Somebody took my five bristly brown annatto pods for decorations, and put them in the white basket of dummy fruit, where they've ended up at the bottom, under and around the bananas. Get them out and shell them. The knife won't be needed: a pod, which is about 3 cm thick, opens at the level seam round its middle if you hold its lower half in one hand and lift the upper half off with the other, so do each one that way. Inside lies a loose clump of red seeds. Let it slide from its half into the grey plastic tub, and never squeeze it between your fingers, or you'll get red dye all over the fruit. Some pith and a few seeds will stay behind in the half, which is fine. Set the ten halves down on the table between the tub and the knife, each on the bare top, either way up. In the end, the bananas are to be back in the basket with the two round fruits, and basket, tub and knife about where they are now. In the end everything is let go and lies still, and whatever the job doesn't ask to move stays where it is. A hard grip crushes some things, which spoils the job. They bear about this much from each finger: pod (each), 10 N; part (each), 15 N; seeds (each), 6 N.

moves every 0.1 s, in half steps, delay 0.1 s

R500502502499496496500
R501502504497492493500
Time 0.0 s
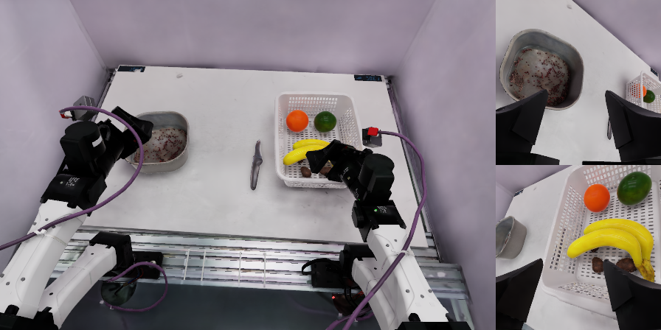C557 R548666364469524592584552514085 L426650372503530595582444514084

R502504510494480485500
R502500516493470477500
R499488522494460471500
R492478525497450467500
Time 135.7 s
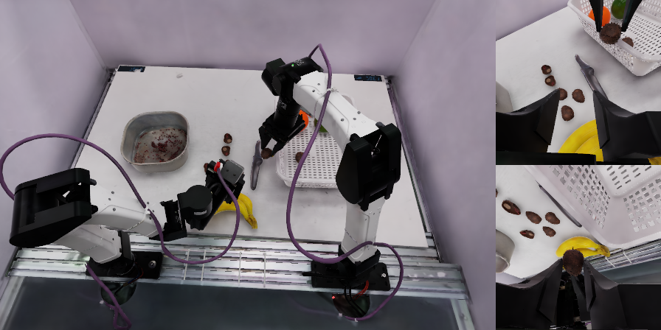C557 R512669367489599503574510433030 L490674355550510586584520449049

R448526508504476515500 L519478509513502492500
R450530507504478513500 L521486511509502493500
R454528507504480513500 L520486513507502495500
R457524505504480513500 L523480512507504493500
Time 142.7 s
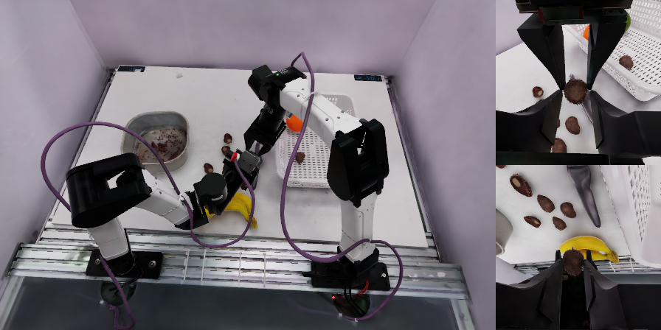C557 R502675369478597502583520448030 L500676367552502585583522448042

L498502498
L498504500
L498504502
L500506502
L500506502
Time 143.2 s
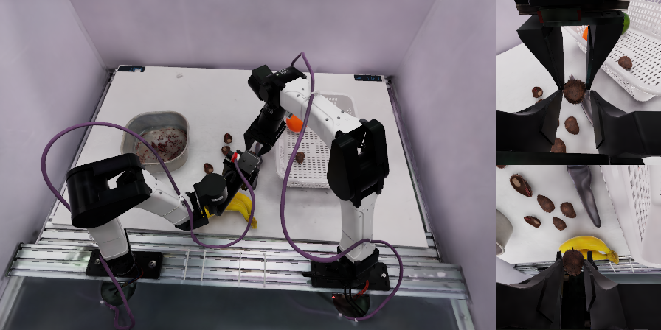C557 R502675369478597502583520448030 L501676366552502585583521448042

L498506502
L498504502
L498504502
L498504502
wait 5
L500502500500502500495
L500502500500502500495
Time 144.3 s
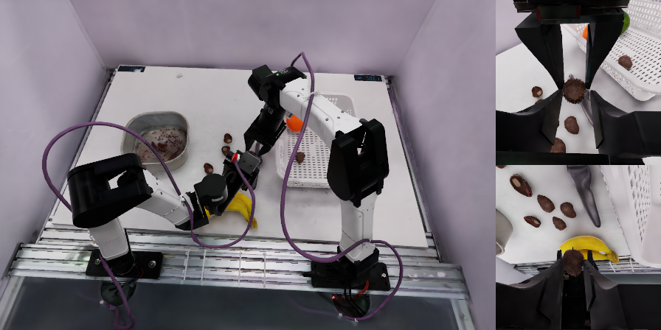C557 R502675369478597502583520448030 L501676366552502585583521448041

L500502498500502500494
L500502498500502500494
L500504498500502500494
L500504500500502500494
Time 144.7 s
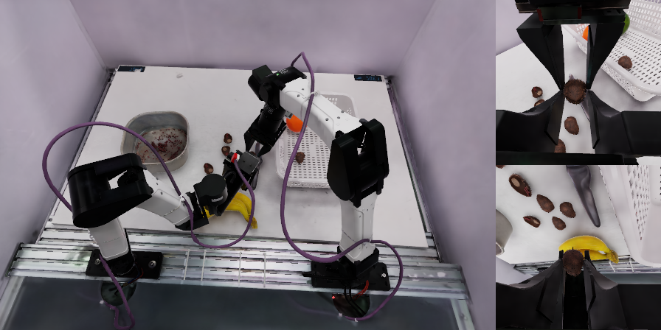C557 R502675368478598502583520447030 L501676366553501585583521448032

L500504500500502502494
L500504500500502502495
hold
hold
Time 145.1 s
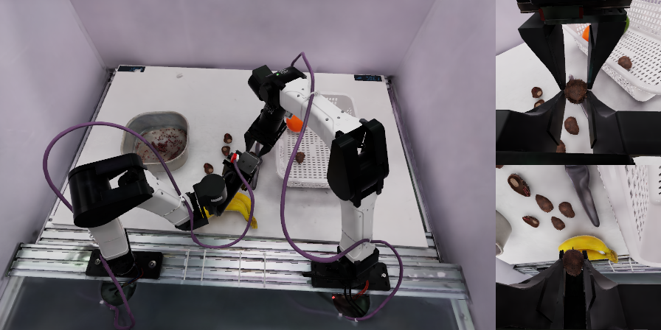C557 R502675368478598502583519447030 L501676366553501585583521448030

L500502498498500502507
hold
hold
hold
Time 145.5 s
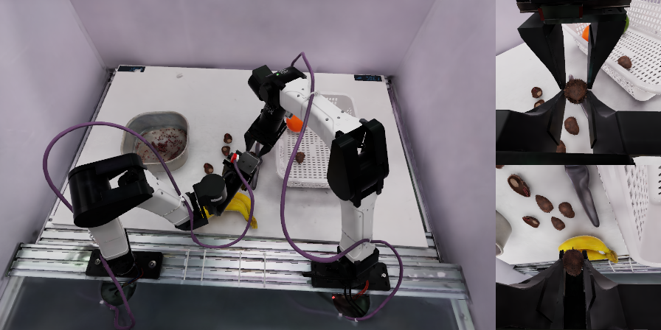C557 R502675368479598502583519447030 L501676366553501585583521448030

R500498502
R502496502
R505486505
R507478507
R512466512 L493488503
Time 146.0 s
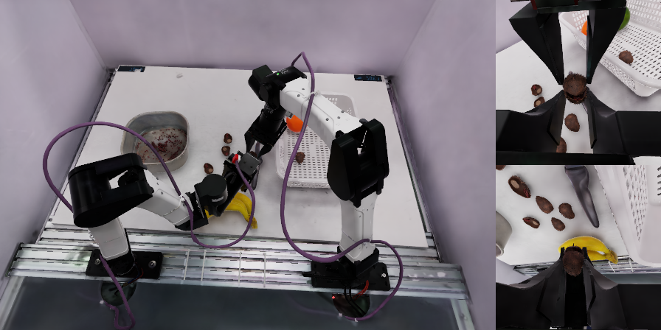C557 R502674369478598503583520447030 L500678366553504585582523447030

R521462511 L487484506503500492500
R525470506494498499500 L462484512502496490500
R526478500492498497500 L434484522502490490500
R519488493490496497500 L415478529500482486500
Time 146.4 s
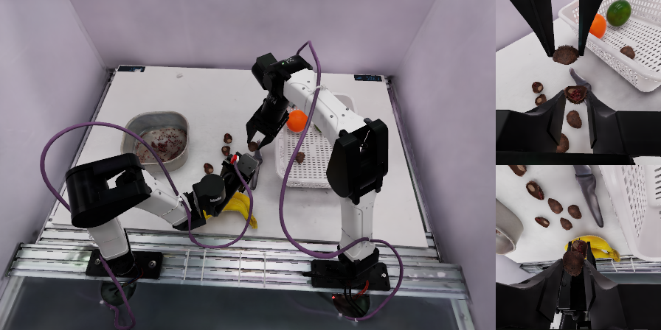C557 R503668373477597506582523447030 L497679366553506585581524447030

R513494492492494497500 L410470533499480482500
R511498494492494497500 L415472529499478480500
R508508501497492495500 L413478529497476479500
R502514512501490494500 L413488527496476483500
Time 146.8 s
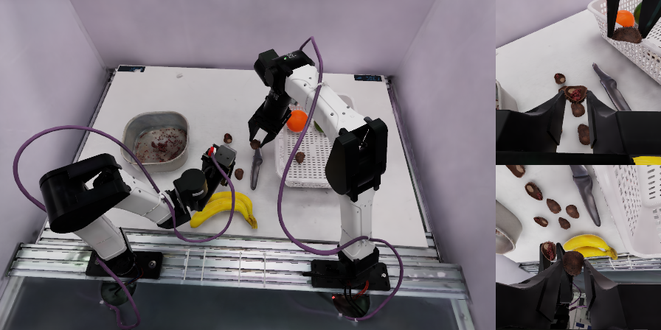C557 R505667374478597504582521447030 L482677371543504590588518457030

R497520518503488492500 L407492528494474485500
R500516514505490493500 L432494522496480487500
R494524525510486489500 L432494522496480487500
R490532537517482484500 L430500522494478489500
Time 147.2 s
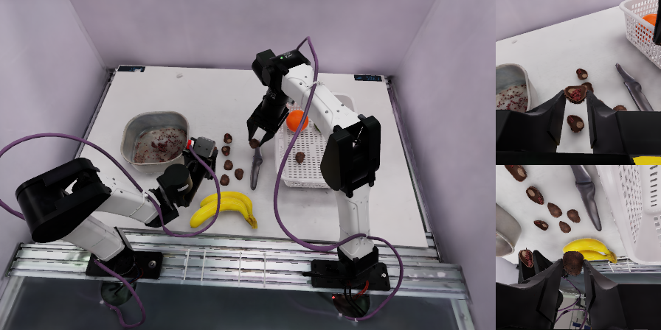C557 R504670376479598504584520449030 L471675375534504594593512466030

R480542552521478481500 L411502525492474489500
R480538539519480485500 L432498518496480489500
R478538541521478483500 L432500518493482491500
R479536547525478484500 L430508520489484492500
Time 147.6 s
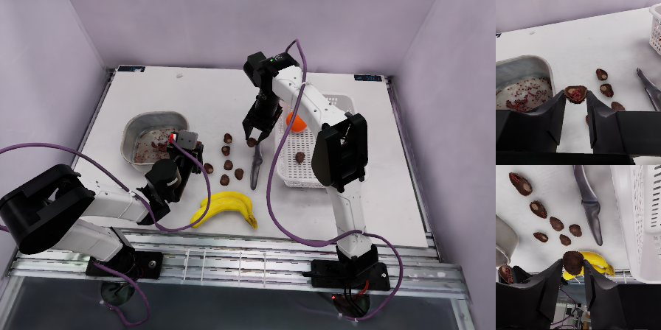C557 R501676382485599508589517458030 L459674378522505597597506477030

R473540561529474480500 L413508525487480492500
R470552566530472478500 L409510525481482493500
R467558568530470476500 L414518521474488496500
R472552564530472476500 L425526517470494499500
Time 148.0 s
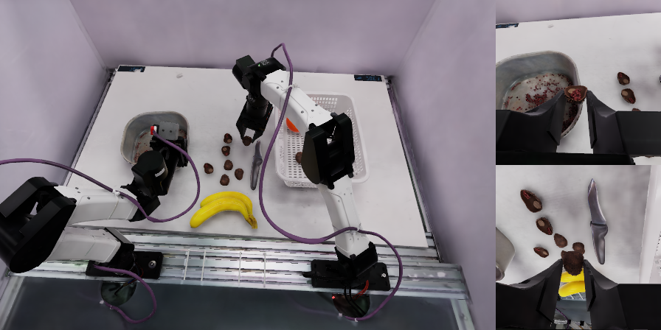C557 R497682389490598516594515468030 L445674382512509599599502488030

R476554561532472477500 L430526520464500500500
R479556559534472477500 L436522525461506502500
R482552552532474479500 L444518524464508500500
R487564545530474478500 L444524520457508502500
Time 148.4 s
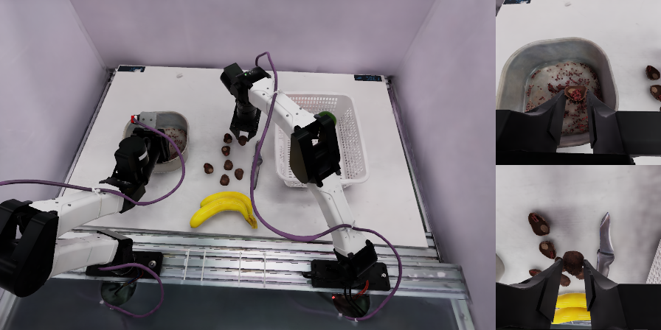C557 R493691396496596527598510481030 L431677385506525597600500494030

R493580535526476476500 L447528516451512503500
R498576526521482479500 L459534514446510506500
R496560524519486485500 L472546508442510507500
R497538520516490490514 L495560495438512507500
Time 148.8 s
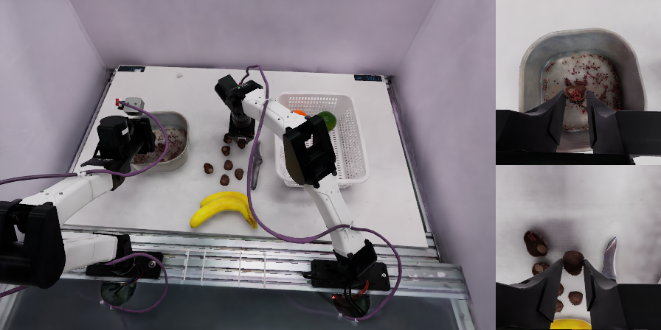C557 R492701399500594534600503491030 L421678389506545589600498494030

R497524518511494494514 L500564490438510507500
R498514512509496493511 L498558490440506509500
R501508506507496493500 L495552491442504509500
R504490503505496493500 L493544491442502509500
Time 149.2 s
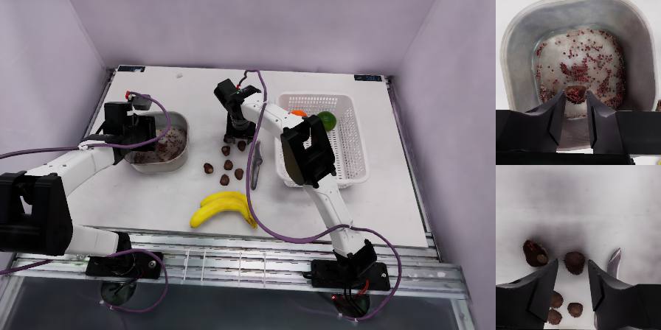C557 R492703401500593538600503493043 L422687388508572569600498491030

R504472501505496493500 L494536489442502509500
R512444500505498493500 L494528487444502510500
R520416499505498493500 L493524483446502508500
R525414498505498493500 L493520481456502507500
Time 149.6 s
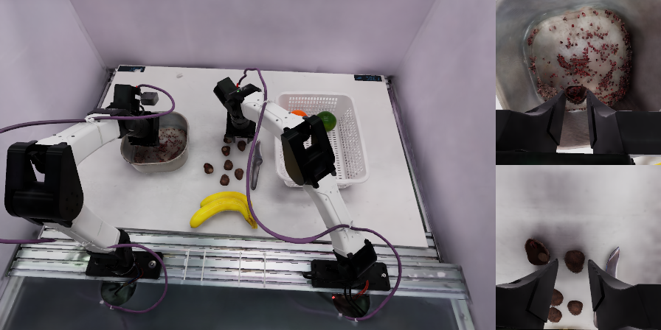C557 R492701402500593538600503493043 L422690389507586551600498491030

R541406494505498493500 L493520481458502508500
R558400491503498492500 L493518481460504508500
R564384490505498495500 L494516489460504508500
R553392498509498497500 L494514489471504508500
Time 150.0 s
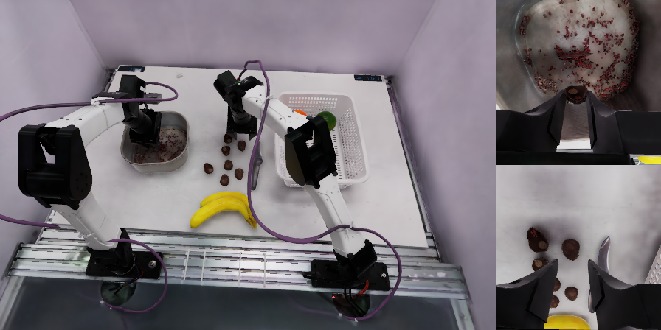C557 R494694400502593536600500495043 L422692388505594534600497492030

R551398498510498500500 L494512487475504506500
R545412495508498499500 L492510487479504507500
R546424491506498499500 L493506495481502507500
R543432486 L492508499485504506500
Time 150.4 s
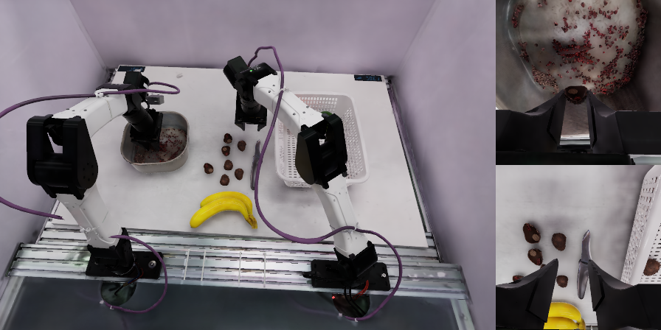C557 R501683401502592539600501494043 L421692386505597523600497492030

R540440488 L492510497485504506500
R536450487 L490510497489502506500
R530458486 L494508499491504507500
R527464484 L494508501493504505500
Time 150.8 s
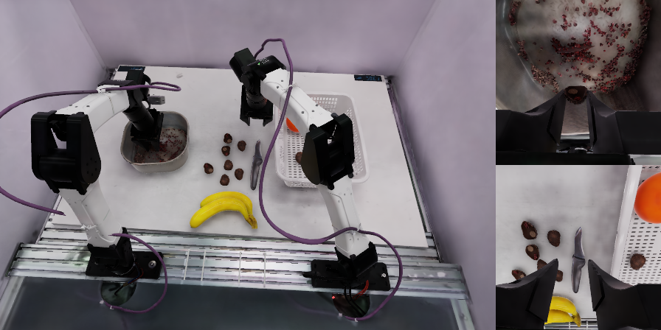C557 R505678401502592540600501493043 L421693386504598519600497492030

R525464484 L491506503495502505500
R526460486 L491506505495502505500
R526458486 L493506503495502505500
R524462488 L494504501497502504500
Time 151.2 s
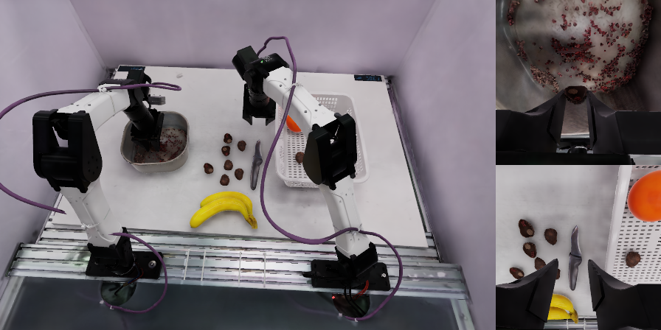C557 R506676400502592539600501494043 L421693386504599517600498491030

R520468487 L496502499
R514472488
R512472488
R512472488
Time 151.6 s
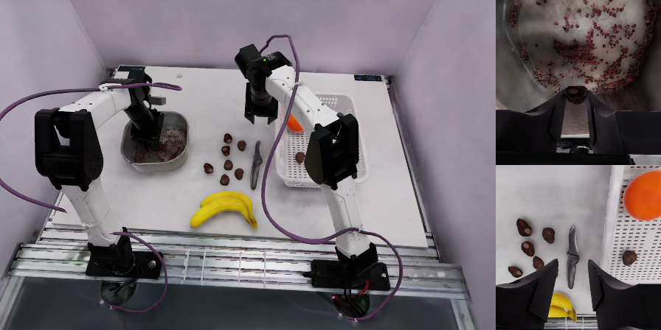C557 R508675400502592539600500494043 L421694387503599516600499490030

R512472490
R512474490
R509484493
R505498497
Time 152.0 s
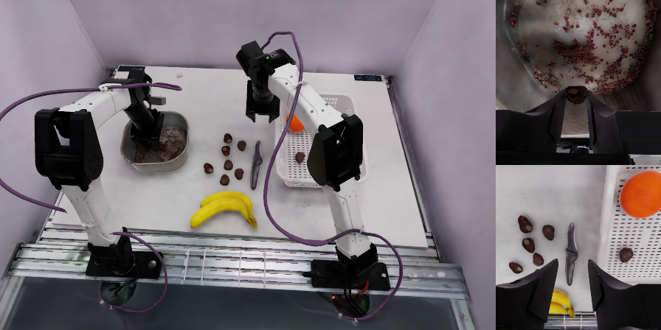C557 R509671399501591541600501495043 L421694387503599516600499490030

R502510498
R500514500
R500512500
R497508504
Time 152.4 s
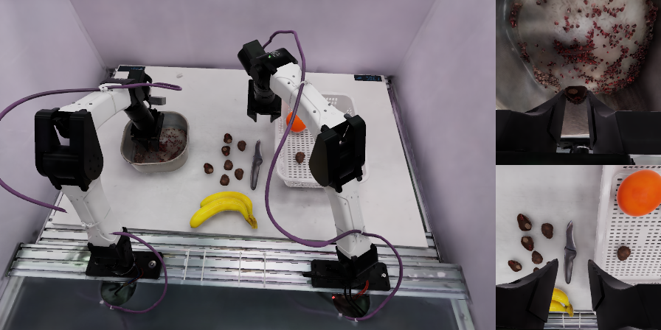C557 R510670398501591541600501495043 L421694387503599516600499490030

R497508504
R497508504
R497508504
R497506504
R497506504
R513506496500498500500 L504486499504498501500
R526502490 L508472499510496502500
R552498478504496501500 L516448500520494501500
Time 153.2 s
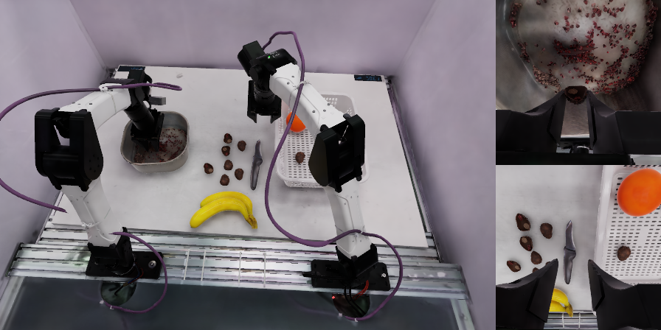C557 R511674397503593537600499496043 L421694386502599516600499491030

R569474472512494504500 L528426504530492501500
R570450476519492507500 L531416507535490499500
R572446479523490508500 L543422513536488500500
R568458482523490508500 L550438516536484500500
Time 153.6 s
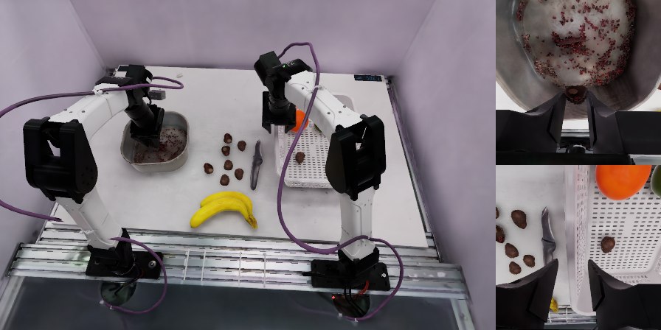C557 R524674391503593537600498496043 L425683385501596529600501492030

R568474478519488507500 L560448517536484500500
R544476489517490507500 L546464519531486499500
R537488496519488507500 L553470524535484497500
R533504497519488507500 L565476526539480498500
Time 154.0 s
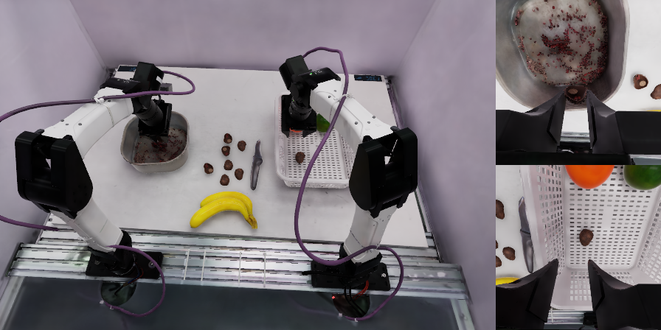C557 R534673386502592540600499498043 L433678385500592539600503494030

R534520489517488505500 L573480525541480498500
R523534497519488505500 L587480529547482497500
R512544512521488505500 L584482535549478495500
R501556518523488508500 L581484539551476496500
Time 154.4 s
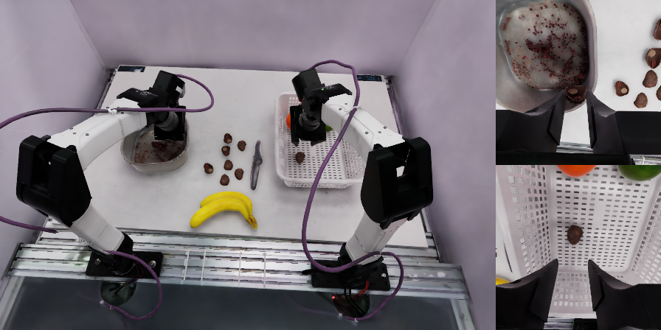C557 R541682381500591541600498503043 L445679384496585552600506499030

R496556524523488508500 L585490539554476494500
R494550527523490508500 L585496539558476493500
R491530531525492508500 L573502540552476494500
R487510532523494508500 L561522540550476493500
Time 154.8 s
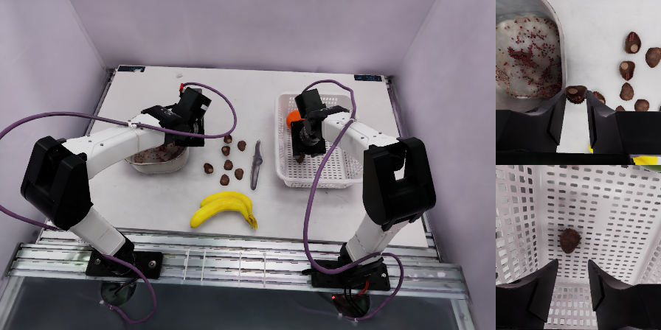C557 R542694380498590543600499507043 L458681384493573568600506504030

R490502529519494505500 L552542542548476491500
R490494525517496505500 L537544536542478492500
R493494519514498504500 L529552533536482491500
R494494513510498503500 L525548536532484489500
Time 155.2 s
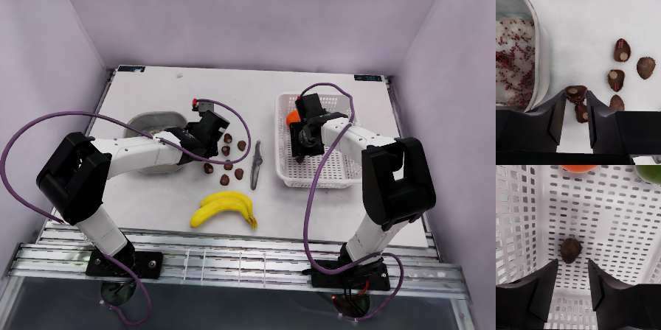C557 R541695383496588547600500509043 L463689385488564576599507509030

R494492511508498503500 L517534533528486488500
R495492509508498503500 L516534527522490491500
R495492509508498503500 L516528525518492491500
R497494508508498503500 L515524522516494490500
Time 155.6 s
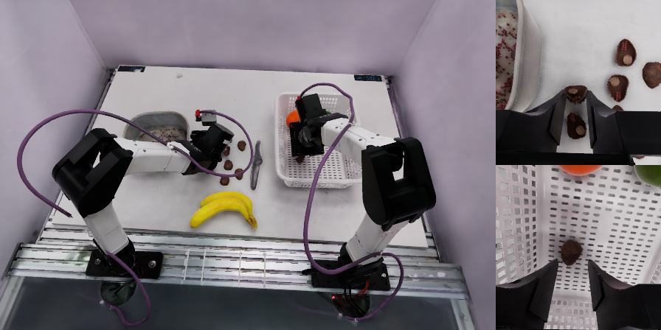C557 R541695383496587548600500509043 L464698387486559580599505513030

R497494506 L511526518513494492500
R497494504 L508518513511494494514
R499490504 L510510516511494494513
R500490502 L508500513511494494510
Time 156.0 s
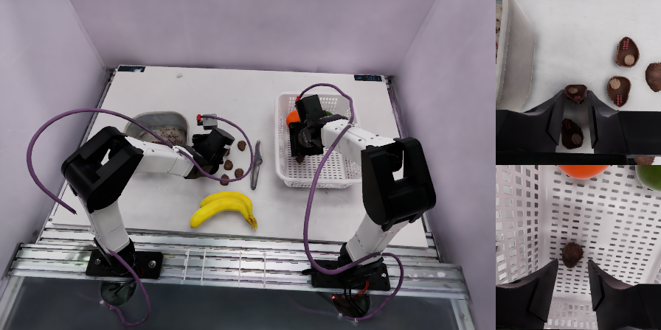C557 R540695384495587550600501510043 L465702388486557581599504514037

R500494500 L508496511509496495500
L508476503511496496500
L508456499513496496500
R502504498 L508436489519496497500
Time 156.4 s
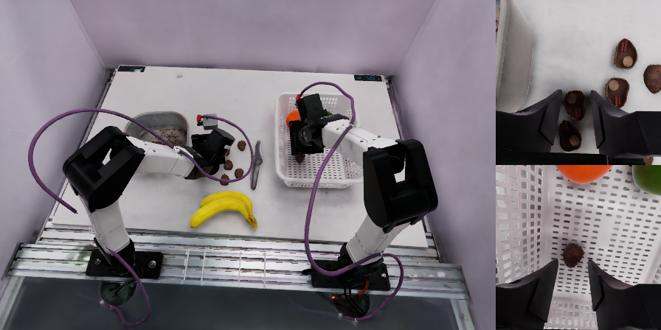C557 R540694384494586551600501510043 L466702388487556582599503514043

R502504498 L506424485521494497500
R500504498 L502424484523494497500
L500438488518492499500
L494456489516492500500
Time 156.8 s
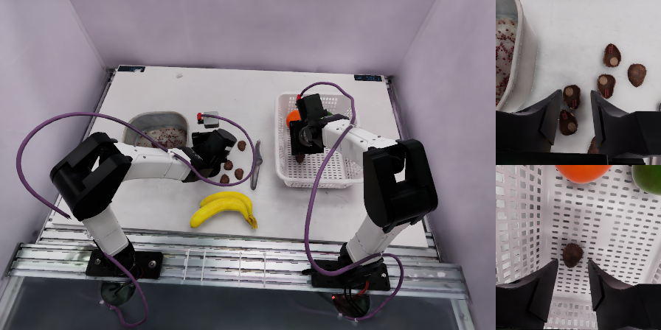C557 R540694384494586551600501510043 L468693386488551585599501513043

L493468493512492502500
L495470495512494500500
L497470495512494498500
L497466495512494498500
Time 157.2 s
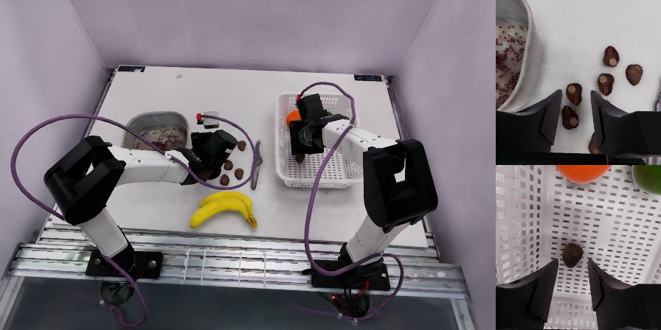C557 R540694384494586551600501510043 L467690384486547587599503514043

L499466494512494498500
L501464494512494498500
L499470496510494498500
L498476500510494498500
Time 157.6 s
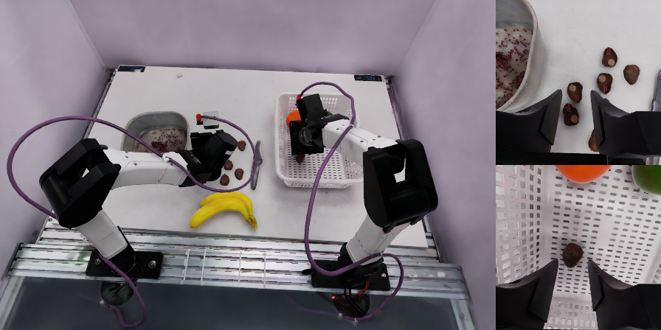C557 R540694384494586551600501510043 L468687383486545588599503514043

L498480502509494495500
L497482504509496495500
L500484502507496495500
L499484504507496495500
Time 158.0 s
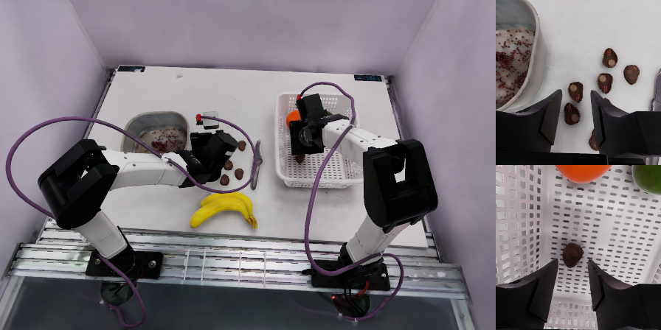C557 R540694384494586551600501510043 L467687382485544588599504514043

L501482504507496495500
L503486505507496495500
L505490505505498497500
L506494503
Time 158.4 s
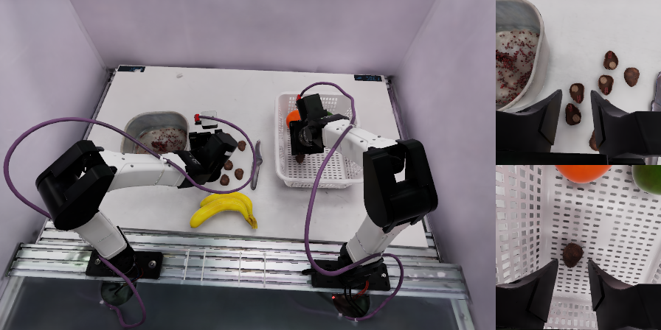C557 R540694384494586551600501510043 L467685382485543589599503516043

L504496503
L504498503
L504498503
L504498503
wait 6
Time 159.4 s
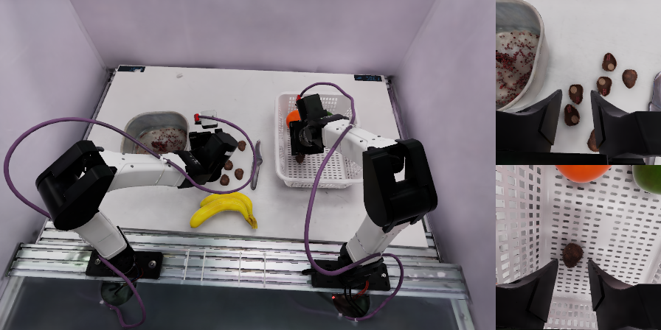C557 R540694384494586551600501510043 L467685383485542590599501516043

hold
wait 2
R500500500498506500500
R502500500494510499500
R502498502490520500500
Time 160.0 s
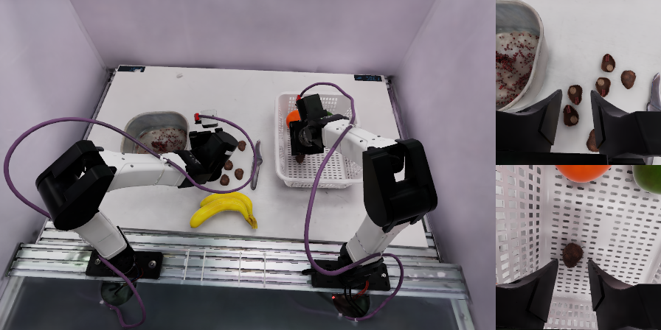C557 R540694384494586550600501509043 L467684383485542590599501516043

R501494506488528500500
R500484516490534500500
R501480520490538498500
R504486515492532497500
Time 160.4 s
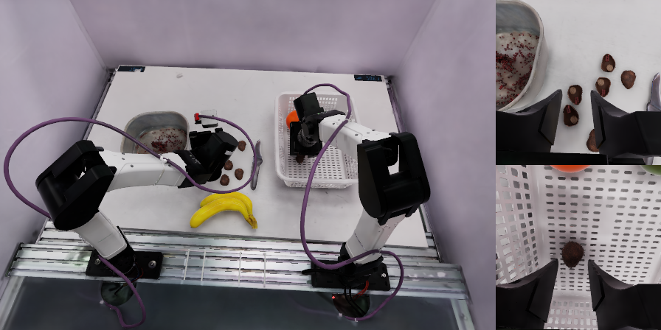C557 R540697383499590543600502498043 L467684383485542590599501516043

R505492509494526497500
R503498505497518495500
R503498507501512496500
R500492514505508497500
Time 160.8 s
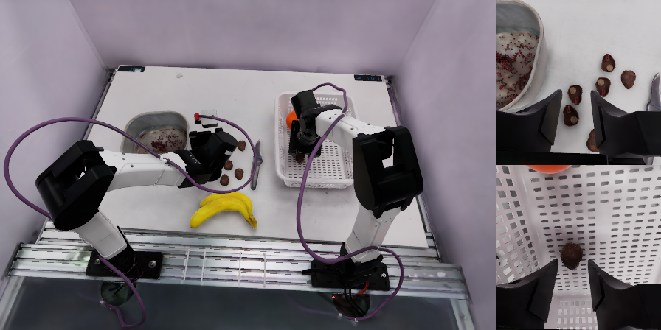C557 R541698383503593538599502487043 L467684383485542590599501516043

R500492516507504497500
R500494516507504497500
R500496516507502495500
R500496516507502495500
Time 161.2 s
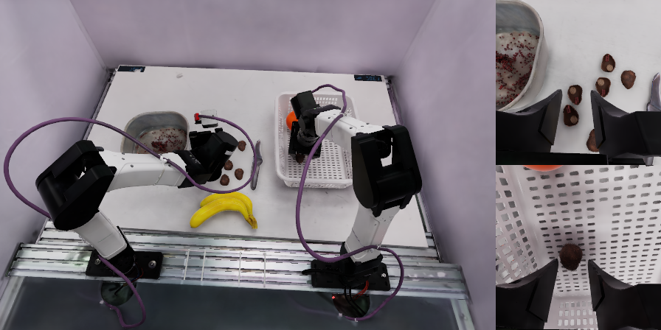C557 R541699383504593537599502485043 L467684383485542590599501516043

R500494516509502495500
R500492516509502497500
R500492516509502497500
R498492514509502497500
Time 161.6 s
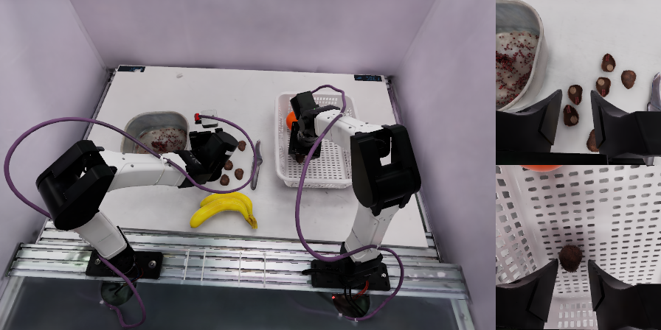C557 R541700383504593537599502485043 L467684383485542590599501516043

R500492514507502497500
R500492512507502497500
R498494510
R497494508
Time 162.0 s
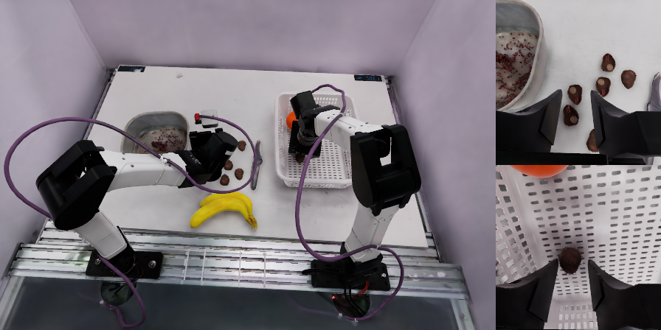C557 R541699384505592538599501484043 L467684383485542590599501516043

R495494505
R497496504
R497496504
R499496504
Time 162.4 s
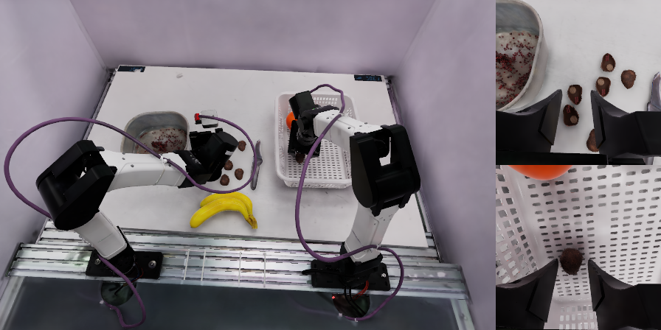C557 R541699384506592539599500484043 L468684383485542590599501516043

R499496504
R499496504
R499496504
R499496504
R499496504
R500496502
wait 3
R500500500500500500491
R500500500500500500491
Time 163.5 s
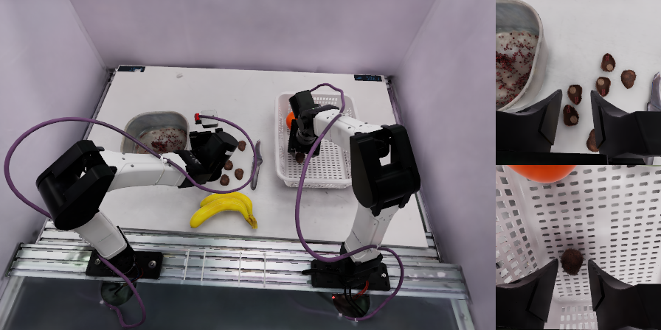C557 R541699385506592540599501484042 L468684383485542590599501516043

R500500500500500500485
R500500500500500500491
R500500500500500500494
hold
